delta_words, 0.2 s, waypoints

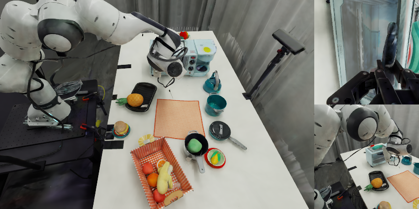R 79 606 835, 1 49 87, 2 -87 49, 24. Camera 793, -1 79 62, 100 1 0

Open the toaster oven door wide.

R left 3 down 10 near 27 tipaway 2 close 24
